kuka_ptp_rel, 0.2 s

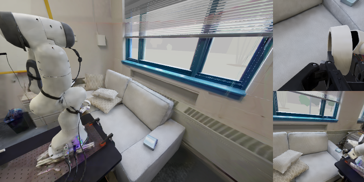R joints 98 -20 -3 -165 -41 110 -22, 120 223 518, 63 -34 -70, -57 -82 -11, 29. Camera -13 -613 1000, 63 64 -44, 73 -69 4

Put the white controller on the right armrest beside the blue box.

PTP_REL {A1 -3.78, A2 1.44, A3 -3.11, A4 2.02, A5 -0.16, A6 -1.12, A7 1.12}
GRIP(0.3)
